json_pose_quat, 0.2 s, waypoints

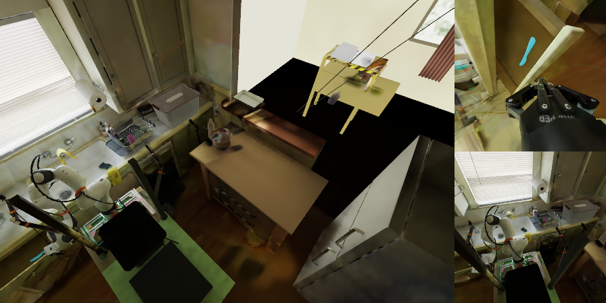R 47 483 -77, 42 57 -71, -60 -42 -69, 1. Camera -1226 -92 1649, 43 -48 -77, -74 -67 0
{"arm": {"position": [0.047, 0.483, -0.077], "rotation": [0.374, -0.838, 0.389, -0.077], "gripper": 0.001}}

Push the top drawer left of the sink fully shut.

{"arm": {"position": [0.043, 0.497, -0.118], "rotation": [0.400, -0.845, 0.342, -0.099], "gripper": 0.000}}
